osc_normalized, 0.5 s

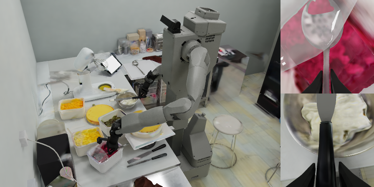R 288 -163 81, 54 10 -83, -22 -94 -26, 34. L 695 356 70, 32 3 -95, -18 -98 -10, 12. Camera 900 1491 1321, -29 -77 -56, -94 35 0

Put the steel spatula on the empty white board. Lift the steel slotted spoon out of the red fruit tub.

[0.004, -0.001, 0.006, 0.001, -0.003, -0.005, 1.00, 0.013, 0.000, 0.015, 0.000, 0.000, -0.009, 1.00]
